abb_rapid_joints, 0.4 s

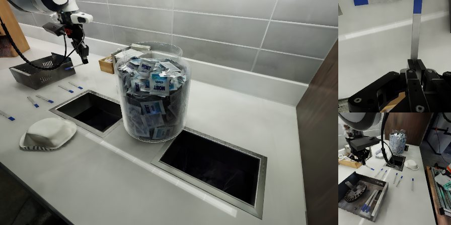R joints 26 32 -6 -90 1 125 29, 658 250 84, 4 -2 -100, 14 99 -1, 9. Camera 224 -541 395, 66 43 -61, 56 -83 3
MoveAbsJ [26.2,32.3,-5.9,-90.3,0.7,125.3,28.7], vmax, fine, tool0;
g_MoveTo 8.9;

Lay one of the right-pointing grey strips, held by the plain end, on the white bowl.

MoveAbsJ [32.6,16.2,-14.6,-114.0,4.4,130.6,74.3], vmax, fine, tool0;
g_MoveTo 0.0;
